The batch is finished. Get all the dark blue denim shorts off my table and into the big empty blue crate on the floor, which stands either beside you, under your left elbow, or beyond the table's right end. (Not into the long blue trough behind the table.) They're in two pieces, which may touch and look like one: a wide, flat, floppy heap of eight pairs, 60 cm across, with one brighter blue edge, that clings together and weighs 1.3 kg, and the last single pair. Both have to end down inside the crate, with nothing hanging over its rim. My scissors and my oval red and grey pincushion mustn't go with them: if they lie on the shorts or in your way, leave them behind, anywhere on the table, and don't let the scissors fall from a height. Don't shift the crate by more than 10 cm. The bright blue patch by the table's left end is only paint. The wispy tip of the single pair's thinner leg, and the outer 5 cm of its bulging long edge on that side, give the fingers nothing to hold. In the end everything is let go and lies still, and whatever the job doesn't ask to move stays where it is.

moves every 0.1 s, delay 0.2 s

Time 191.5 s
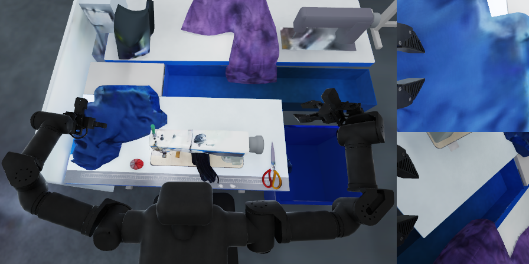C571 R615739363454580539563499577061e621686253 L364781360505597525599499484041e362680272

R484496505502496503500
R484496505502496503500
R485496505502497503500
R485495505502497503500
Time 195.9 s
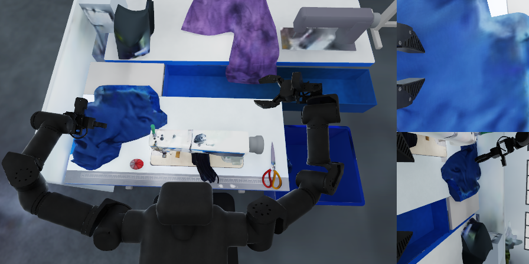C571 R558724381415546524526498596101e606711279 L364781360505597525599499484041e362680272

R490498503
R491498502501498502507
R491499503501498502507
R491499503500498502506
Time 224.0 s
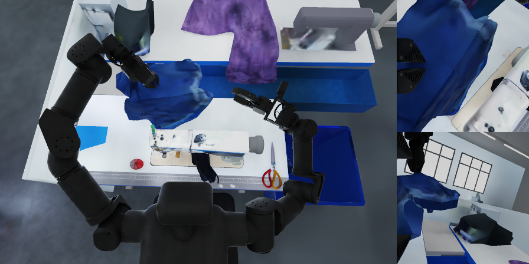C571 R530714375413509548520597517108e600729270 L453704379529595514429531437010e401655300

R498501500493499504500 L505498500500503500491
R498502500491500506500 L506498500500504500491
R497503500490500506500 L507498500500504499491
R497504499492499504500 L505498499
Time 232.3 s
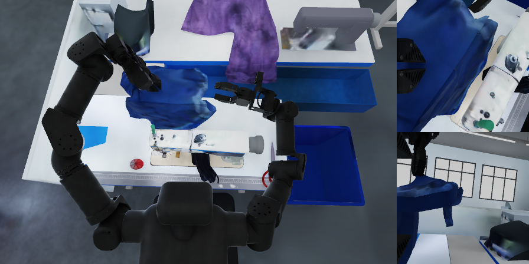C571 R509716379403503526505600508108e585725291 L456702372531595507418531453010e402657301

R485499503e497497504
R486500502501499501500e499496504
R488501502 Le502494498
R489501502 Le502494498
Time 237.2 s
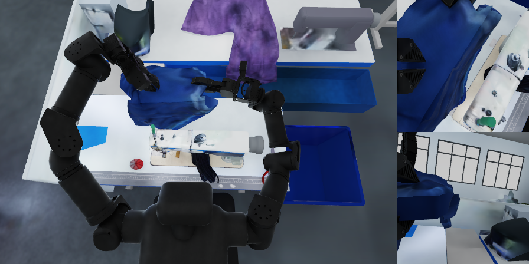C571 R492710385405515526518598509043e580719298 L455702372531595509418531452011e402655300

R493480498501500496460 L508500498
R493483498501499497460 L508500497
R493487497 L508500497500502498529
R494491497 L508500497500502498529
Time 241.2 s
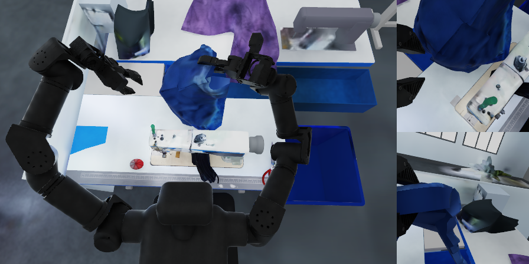C571 R501683391423544545551586504038e582702304 L437693369533593516429536439039e388650288

R503493503 L497498499
R502494502 L498498499
R502495502 L499498499
R502496502
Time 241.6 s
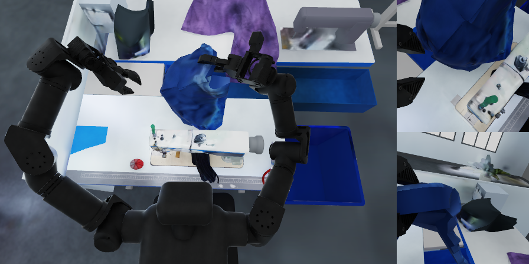C571 R502682391423545546552585504038e581702304 L436693368533593516430536438039e387650288

R502496502
R502496502
R501496501
R500498501
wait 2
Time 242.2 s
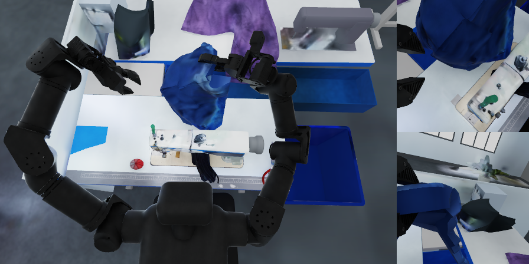C571 R502682391424544547552585504038e581702304 L436693368533593517430536439039e387650287

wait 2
R505498502500502499490
R511496504500504499490
R512497504500504500490
R513497504500504500490
R513499505500504499490
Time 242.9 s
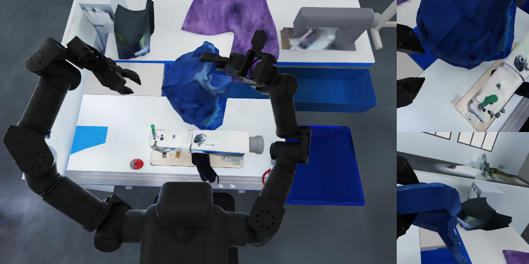C571 R504680392425545550552585502038e582702304 L436692368533593517430536439039e387650287

R515500506500504499490
R516499506500505499490
R516497505500505500490
R515498505500505500490
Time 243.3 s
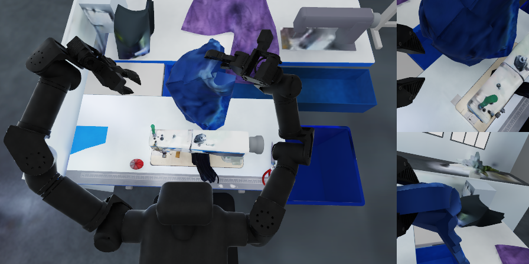C571 R510679395429545554553585499038e584701303 L436692368533593517430536439039e387650287

R515500506500505499490
R512501504500504499490
R513501503500504499490
R514500503499504500490
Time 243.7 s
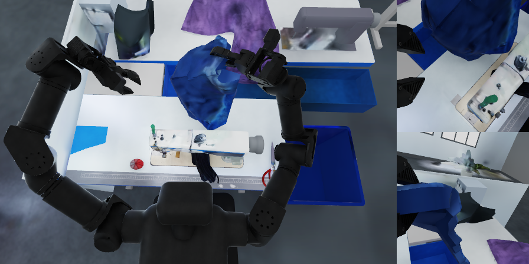C571 R514677396432544558553585497038e586701302 L436692368533593517430536439039e387650287

R516500504499504499490
R517500504500505499490
R517499505500505500490
R517499504500505500490
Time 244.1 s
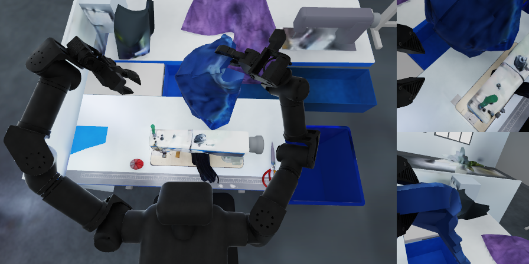C571 R520676397436545562553585493038e588701301 L436692368533593517430536439039e387650287

R516501504500505499490
R513502503500503499490
R513501502499503499490
R515502502499504500490
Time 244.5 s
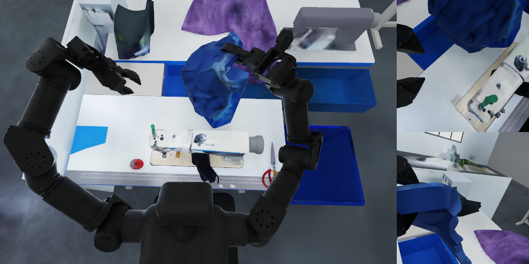C571 R526675399439544566552585491038e590701299 L436692368533593517430536439039e387650287

R517501502500505500490
R517500502500504499490
R517501501500504499490
R518501501500504500490
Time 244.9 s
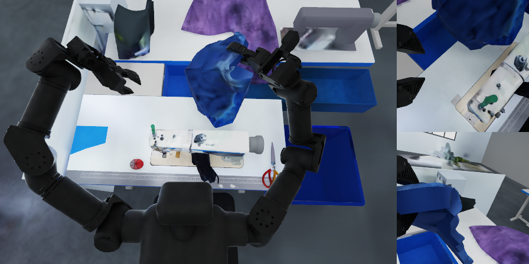C571 R531675399443544569552585488038e592701298 L436692368533593517430536439039e387650287

R518501502500504500490
R513503502500504499490
R513503501500504499490
R515502500499503499490
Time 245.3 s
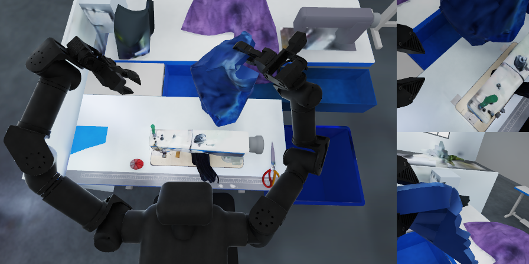C571 R537674400446544572551585486038e594701296 L436692368533593517430536439039e387650287

R518503500499504500490
R518502500500504500490
R517502500500504499490
R517502501500504499490
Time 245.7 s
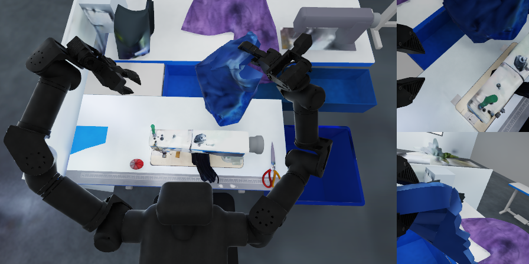C571 R542674399449545574550585483038e595702295 L436692368533593517430536439039e387650287

R518502501500504500490
R515503501500503500490
R514503500500503499490
R515502500500504499490e509497492
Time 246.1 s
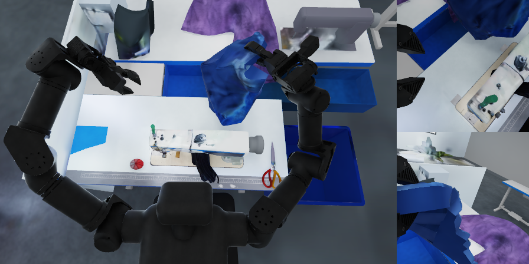C571 R547674399452544576549585481038e598702292 L436692368533593517430536439039e387650287

R518501501500504500490e509497492
R517503500499504499490
R515504500499504499490
R517503500500504500490
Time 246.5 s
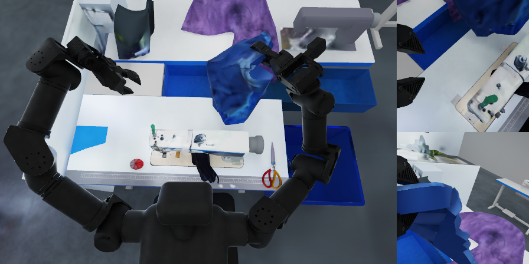C571 R554674399456544578548585479038e601701290 L436692368533593517430536439039e387650287

R518502500500504500490
R515502501500503499490
R514501501500503499490
R516502500500504499490
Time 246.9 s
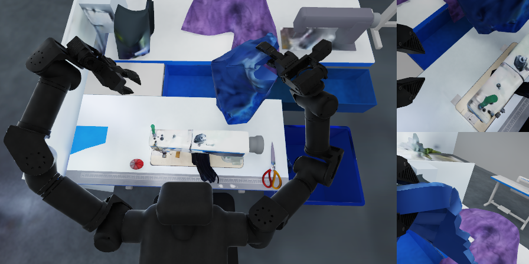C571 R559674399459544580547585477038e602702288 L436692368533593517430536439039e387650287

R520502501499505500490
R519502500499504499490
R519502500500504499490
R520503500500505500490
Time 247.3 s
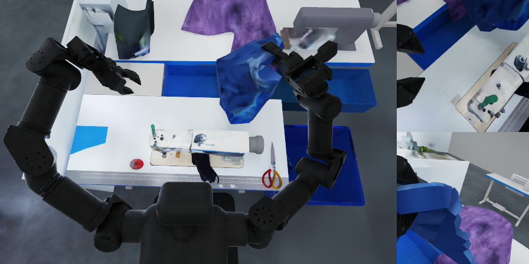C571 R563674399463544581546585475038e604701286 L436692368533593517430536439039e387650287

R519503501500505500490
R513502501500503499490
R514501500500503499490
R517501500500504499490
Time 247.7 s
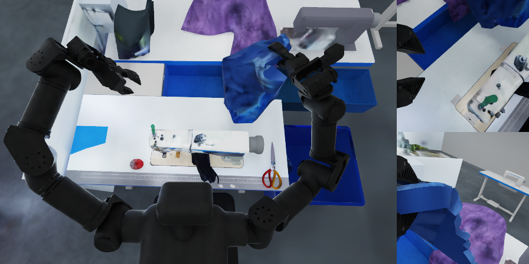C571 R570674399467544583545585473038e606701284 L436692368533593517430536439039e387650287

R520501500500505500490
R519502500500504500490
R518502500500504499490
R519501500500504499490
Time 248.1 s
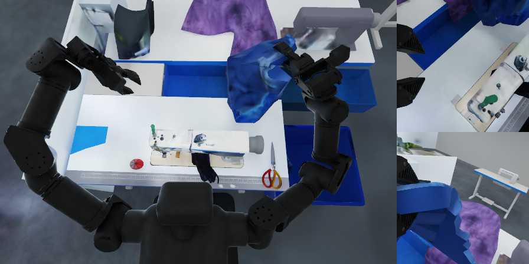C571 R575674398470544585543585471038e607701282 L436692368533593517430536439039e387650287

R520501500500505499490
R516502501500504500490
R515502500500503499490
R516502499500503499490
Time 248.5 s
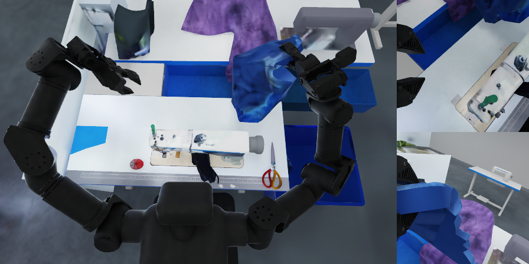C571 R581674398474544586542585469038e608701280 L436692368533593517430536439039e387650287

R520502499499505500490
R520502499499505500490
R520502498500504499490
R521503498500505499490
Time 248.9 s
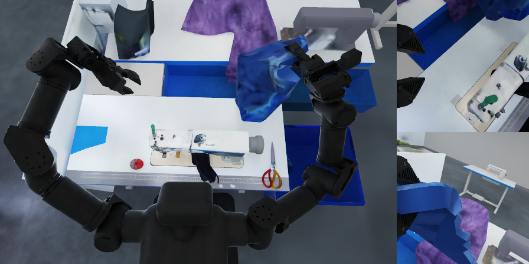C571 R586674398478544587540585467038e609700279 L436692368533593517430536439039e387650287

R520502499500505499490
R515501499499503499490
R515501498500503499490
R517501497500504499490
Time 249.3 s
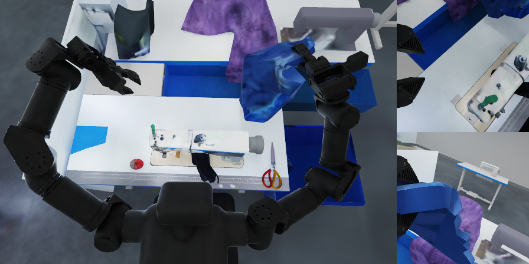C571 R592674397482544588539585465038e611700276 L436692368533593517430536439039e387650287

R519502497500505499490
R518502497500505499490
R519501496500504499490
R518501496500504499490
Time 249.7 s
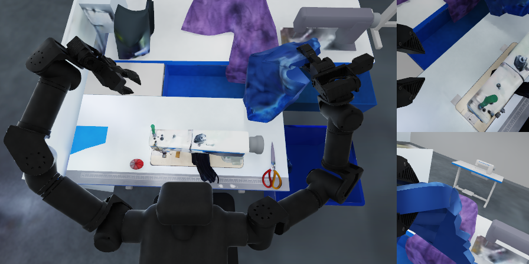C571 R597675396486544588537585463038e612700275 L436692368533593517430536439039e387650287

R519501496500504500490
R515502498500503499490
R515501497500504499490
R517501496499504499490
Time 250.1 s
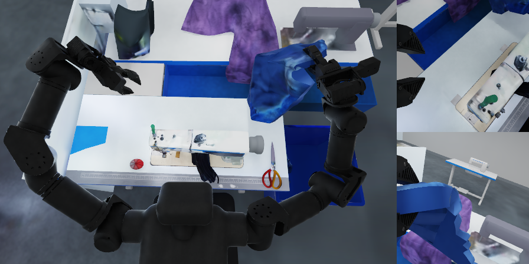C571 R603675395489544589536585462038e613700272 L436692368533593517430536439039e387650287

R519501494499504499490
R520502494500505499490
R520503494500505499490
R518502495500504499490
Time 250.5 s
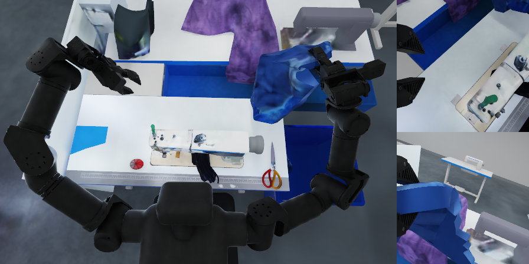C571 R608675393493545589534585460038e614699270 L436692368533593517430536439039e387650287

R518501495499504499490
R514500496500503499490
R516502495500504499490
R517502493499504499490
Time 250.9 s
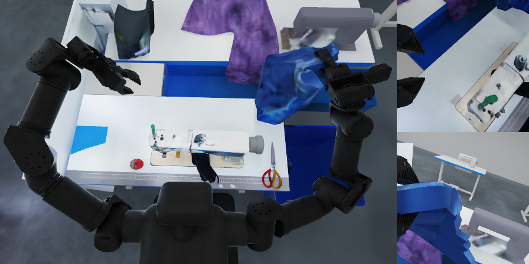C571 R613675391497545589532585459038e616699267 L436692368533593517430536439039e387650287

R517501493499504499490
R518501492500504499490e501503495
R518502492500504499490e501504495
R518503493499504499490
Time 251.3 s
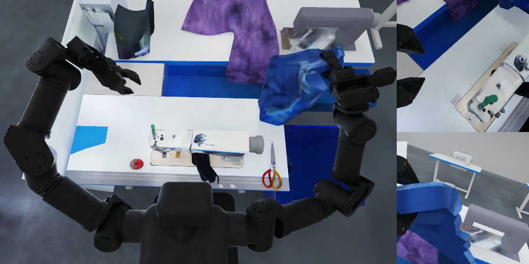C571 R618675389500545589530585457038e616699265 L436692368533593517430536439039e387650287

R517503493499504499490
R515502494499504498490
R515502493499504498490
R515501492499504498490
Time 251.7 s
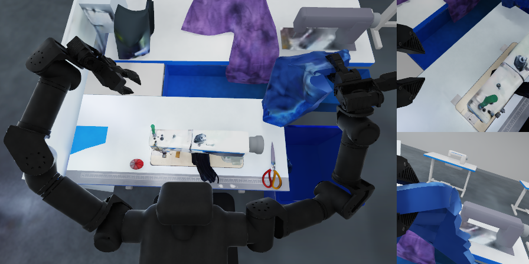C571 R624676386504545589528585456038e617700263 L436692368533593517430536439039e387650287

R518501491500504499490
R518501492500504499490
R517502492499504499490
R516503492499504498490
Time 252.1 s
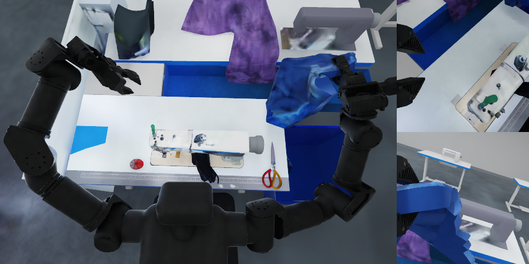C571 R628676384507545589526585455038e617701262 L436692368533593517430536439039e387650287

R517503492499505498490
R513502493499504499490
R512502493499503499490
R514501493499503499490
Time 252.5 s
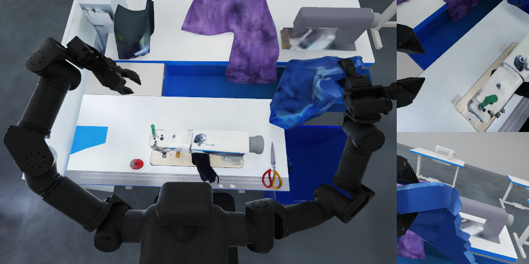C571 R634677381512545588524585453038e617703260 L436692368533593517430536439039e387650287

R517502492499504498490
R518502491499504498490
R517503491499504499490
R516503492499504499490
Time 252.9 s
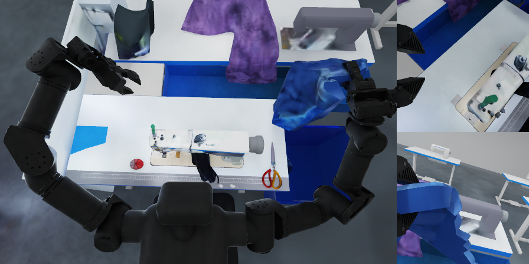C571 R638677379515545588522585452038e617704260 L436692368533593517430536439039e387650287

R517503492499504499490e503498492
R514502493499503499490e503496491
R514501493499504498490
R515501493499504498490
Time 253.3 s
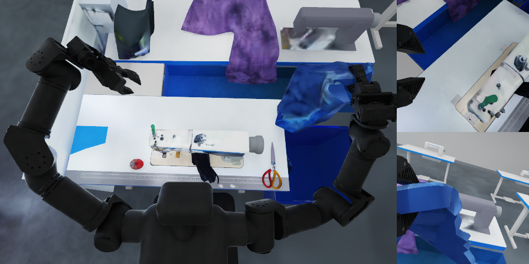C571 R644678375519546587520585451038e617705258 L436692368533593517430536439039e387650287

R516501492499504498490
R516502491499504499490
R517503491499504499490
R516503491499504499490
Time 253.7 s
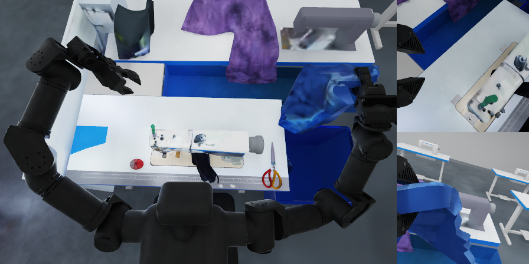C571 R648679373523546586518585450038e618705257 L436692368533593517430536439039e387650287

R516502491499504499490
R512502493499503498490e503496492
R512503493499503498490e503497492
R512503492499503498490
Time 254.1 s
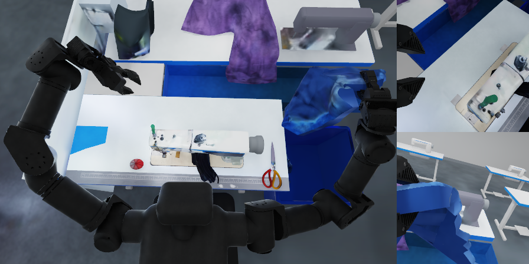C571 R654680370526546585515585450038e617707256 L436692368533593517430536439039e387650287

R513503492499504498490
R514504491498504498490
R513504491498503499490
R514504491499503499490
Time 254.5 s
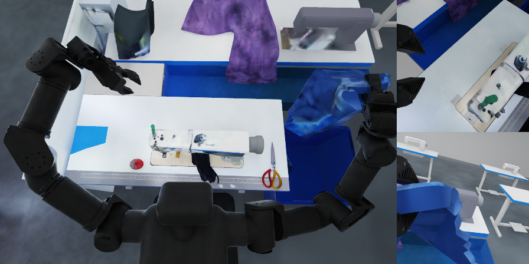C571 R658681367530546584513585449038e617708254 L436692368533593517430536439039e387650287

R515505491499504498490
R512504493499503498490
R510505493499503499490e502499492
R510506491499503499490e502500491
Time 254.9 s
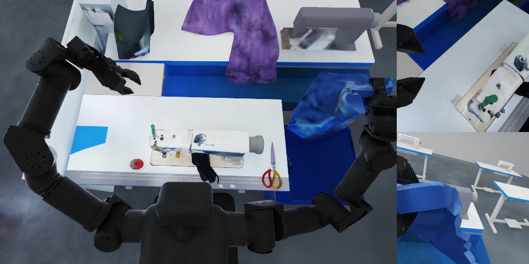C571 R663683364533546583512585448038e617709253 L436692368533593517430536439039e387650287

R510506491498503498490
R510505491499503498490
R511506491499503498490
R510507491498503498490
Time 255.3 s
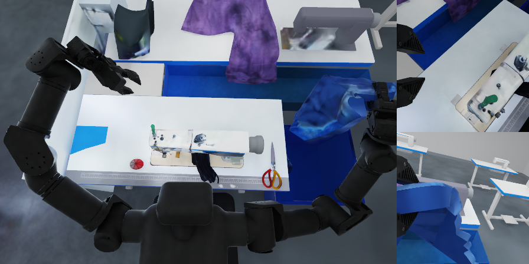C571 R666685361535546581509585448038e617711251 L436692368533593517430536439039e387650287

R510507491498503498490
R507504493499502498490
R506505494
R506507493499502498490
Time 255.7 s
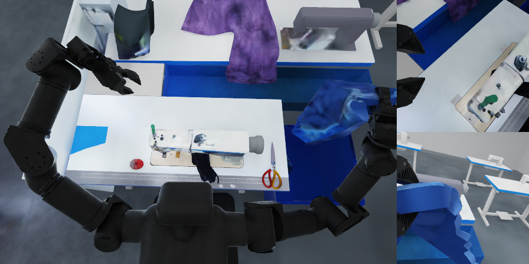C571 R670689358538547580507585447038e616713250 L436692368533593517430536439039e387650287

R508509492498503498490e500503491
R507508492498502498490e500502490
R506507492499502498490
R506507492499502498490
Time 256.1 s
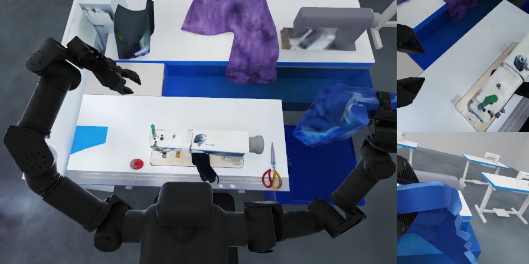C571 R673693354540548578505584446038e615716248 L436692368533593517430536439039e387650287

R506508492499502498490
R505505495
R504506495
R504507494499501498490
